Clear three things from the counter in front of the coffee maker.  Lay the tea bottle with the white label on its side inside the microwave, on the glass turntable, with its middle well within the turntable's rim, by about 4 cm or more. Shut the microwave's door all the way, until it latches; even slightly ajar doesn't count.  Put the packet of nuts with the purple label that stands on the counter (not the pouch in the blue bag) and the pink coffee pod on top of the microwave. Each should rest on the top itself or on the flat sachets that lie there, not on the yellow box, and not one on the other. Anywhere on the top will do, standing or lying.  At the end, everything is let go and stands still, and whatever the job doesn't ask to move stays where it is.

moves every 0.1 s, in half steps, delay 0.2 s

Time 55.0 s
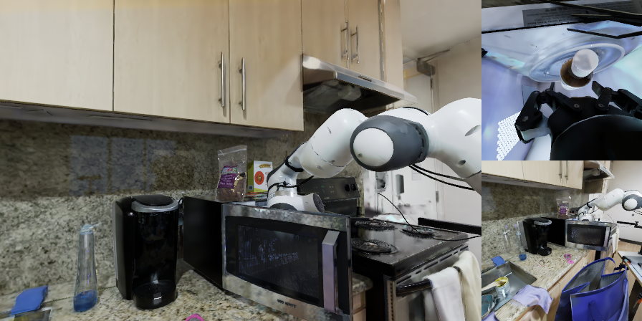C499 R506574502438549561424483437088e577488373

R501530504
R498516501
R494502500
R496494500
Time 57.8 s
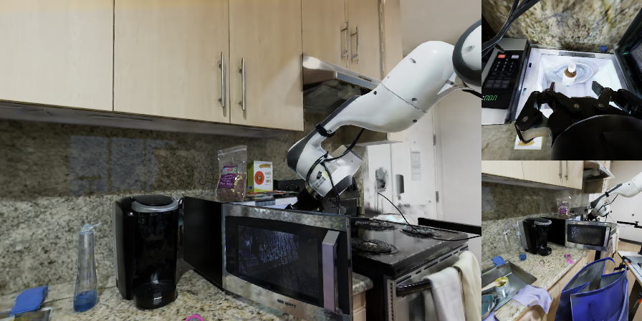C499 R537551472453571553427502432088e611459348

R538450418488508496500
R536460425488508496500
R530474438490506495500
R527492452490504497500
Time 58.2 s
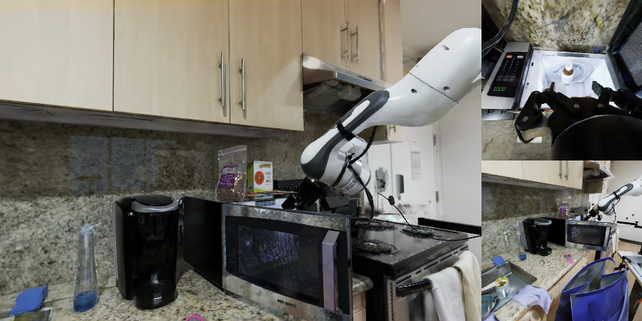C499 R539542465456573552425502434088e620457342

R520510463493502498500
R517518470493502498500
R514520474493502498500
R512516476495502498500
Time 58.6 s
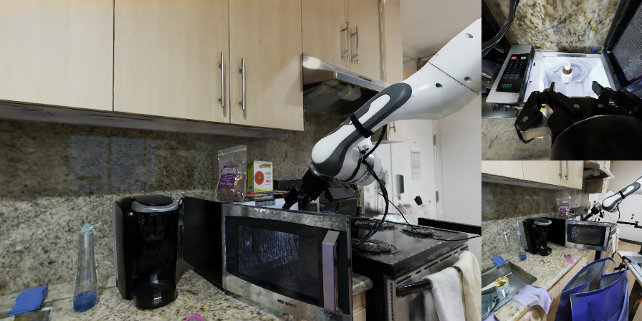C499 R541539462457574552424501435088e624456337

R511512479
R509504484
R507500489
R502498495
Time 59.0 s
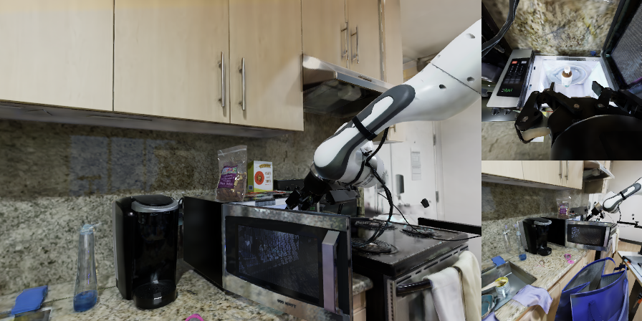C499 R542542460458576551423501436088e625456337

hold
hold
R497500503
R497500503
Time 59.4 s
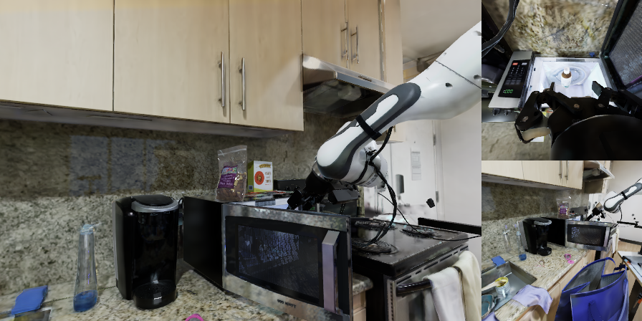C499 R543541459458576550423500436088e626456335

R500502504
R500502504
R500502504
R500502504
R500502504
R500502504
R478472470495504498478
R459444436492510495478
R443416404488514492460
R439396386488518492469
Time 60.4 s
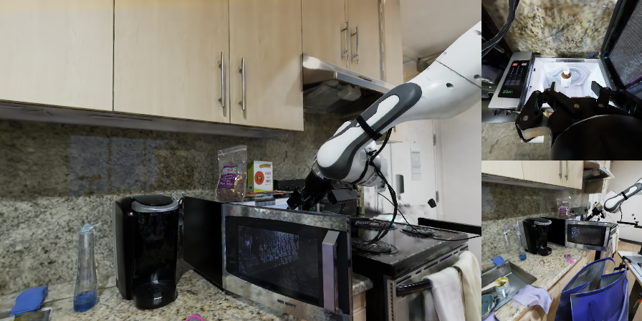C499 R541541456460577549422500437075e626456333

R449406391491516493461
R460424404492516495471
R466446414494514496480
R476466441495512498490
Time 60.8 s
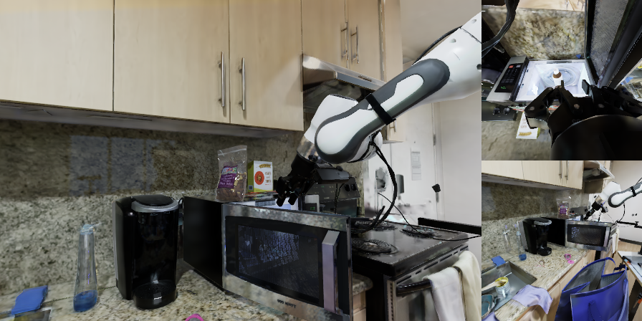C499 R531528439467582547418500442038e628456323

R473476440497510497488
R469484435497508499489
R461484425497508499488
R467484435499506498500
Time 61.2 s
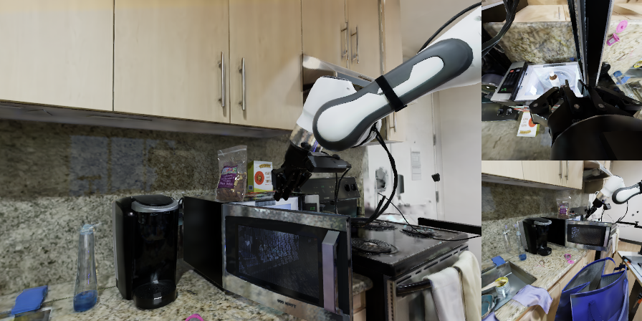C499 R526525429471584546416500447020e629457317

R468486431499506498490
R467486427500508500490
R459488417498508501492
R465488430498506501500
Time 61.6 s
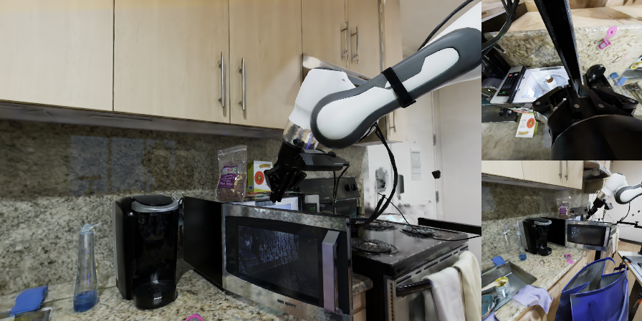C499 R521525419473584546414500449005e629458313

R472510436500504500495
R478532442500504500495
R482554440
R510564464
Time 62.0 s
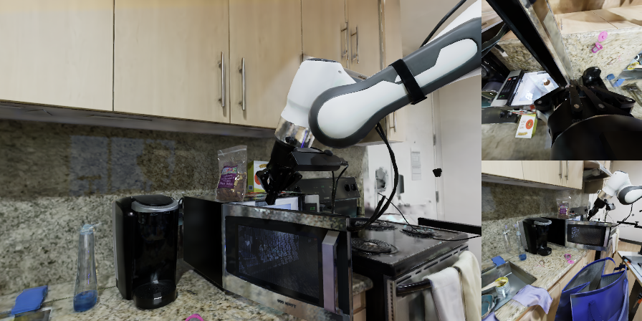C499 R516526409475585547412501452000e629458310

R535562491
R547552512
R562528528502500506500
R571508537502498506500
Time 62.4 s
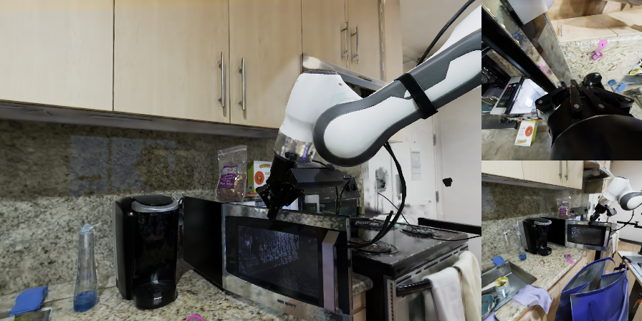C499 R520536407478586546411502454000e629459310

R576492544504494505500
R564490536504494505500
R563490538504492505500
R561490539504492505500
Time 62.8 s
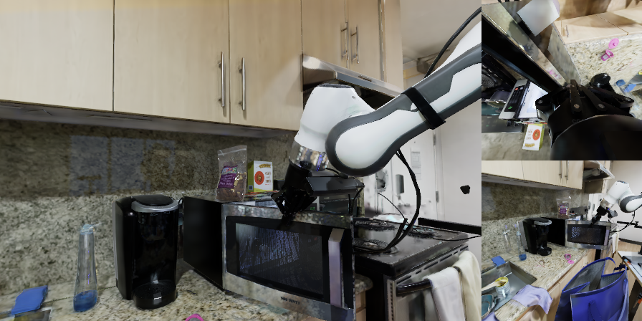C499 R530538414479586546410501456000e632459309

R564490545502490506500
R552490536502492506500
R549490541502492506500
R545492547502490506500
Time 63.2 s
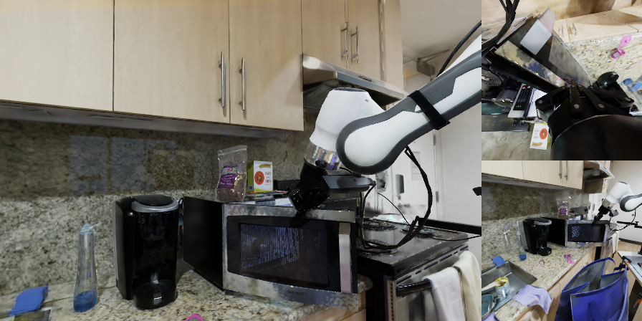C499 R541538422479586547410501456000e635459309

R549492557504490505500
R539492547504490505500
R534494556504492505500
R530494564503492503500
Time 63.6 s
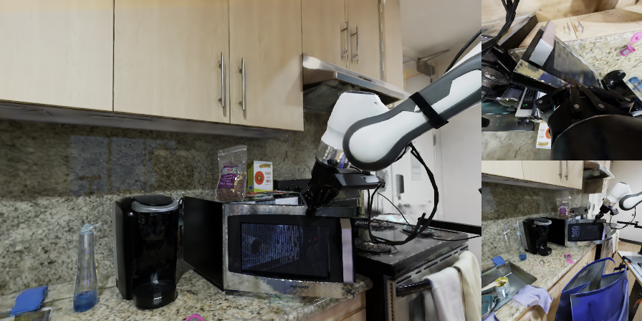C499 R549537429478586547410501456000e637459310

R531496578501492504500
R522496571501492504500
R515492582503492503500
R509492588503492503500
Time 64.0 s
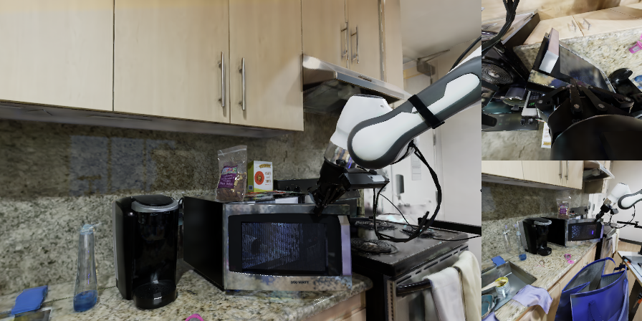C499 R557537438478586547410501456000e637459313

R506490598503492503500
R502492585501492504500
R495492591501492504500
R491492595501492504500
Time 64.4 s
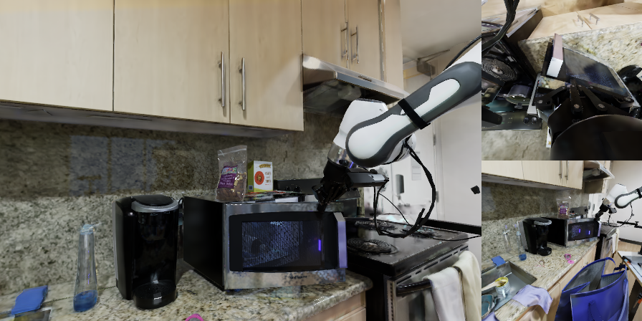C499 R562536448478585547410501456000e635457319

R490492606501492504500
R489492591501492504500
R487494597503494503500
R484492602503494503500
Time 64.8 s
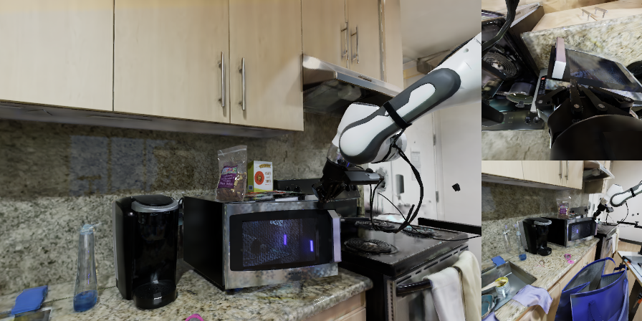C499 R564536460477586546411500455000e632456328

R485492610503494503500
R484492595503494503500
R484494600503494501500
R483494602503494501500
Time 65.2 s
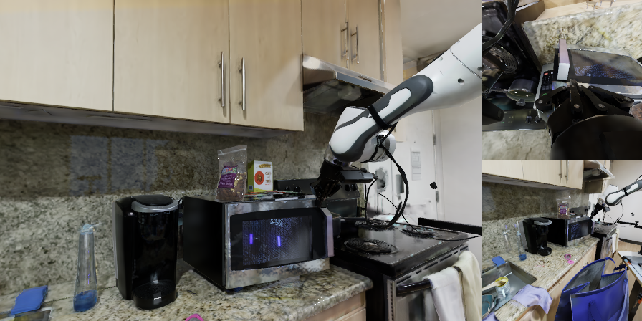C499 R566535472477586546410500456000e627456337

R481492605503492501500
R484494594502492499500
R472496581502494499500
R462496565502494499500
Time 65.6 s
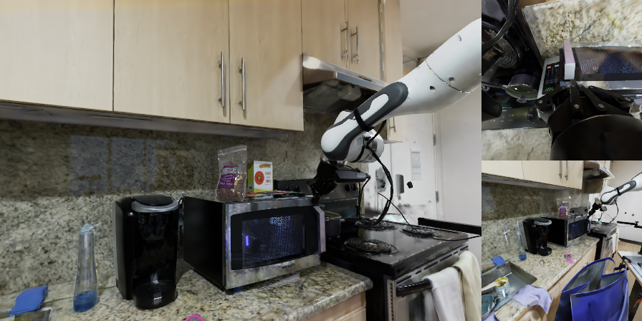C499 R566535484476585547411500455000e622457345

R456496553500494500500
R457496544500494500500
R461494538500494500500
R466494534503494501500
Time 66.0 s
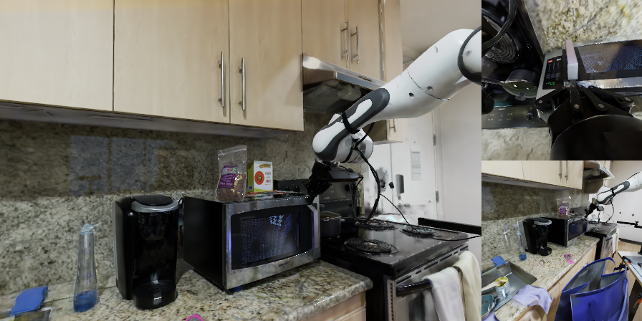C499 R563535491477585547410500456000e617459351

R468494529503494501500
R467494531503494501500
R464494535503494501500
R463494537503494501500
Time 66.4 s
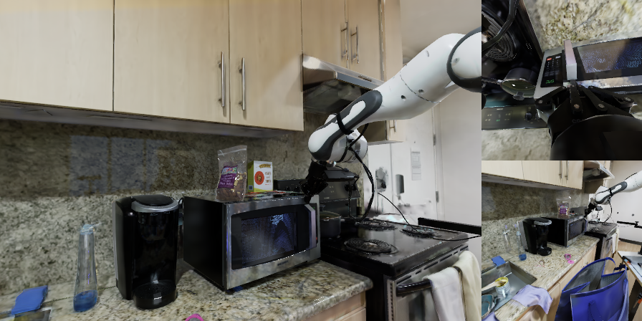C499 R562535493477586546410500455000e615460354

R462494535505494502500
R464494535505494502500
R465494532507494502500
R468494529507494502500
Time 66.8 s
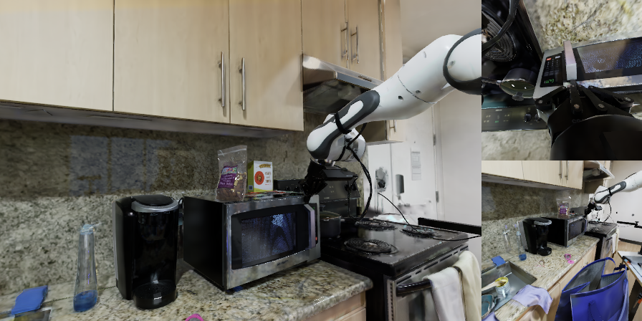C499 R561535494477586545411500455000e614460355

R469494524505494502500
R472494521505494502500
R478496517505494502500
R491498510
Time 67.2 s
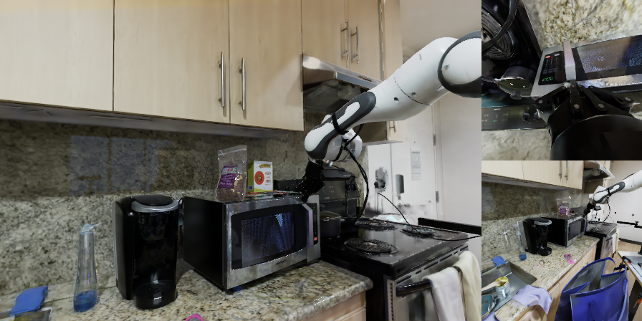C499 R558535496476586545411499454000e613461356

R493498509
R493498509
R493498509
R493498509
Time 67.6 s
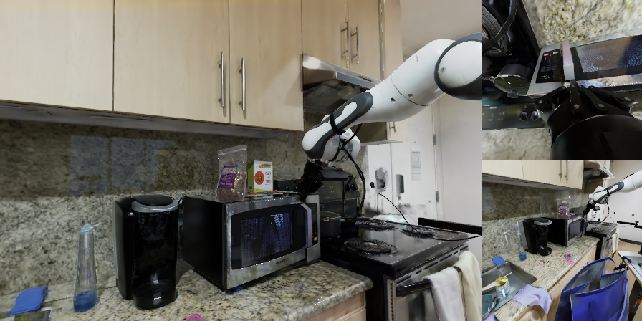C499 R558535496475586545412500453000e612461356

R493498509
R493498509
R493498509
R493498509
R493498509
R493498509
R486494480
R477492451
R471490423
R472488419
R472494402501504502514
R479500392499506503500
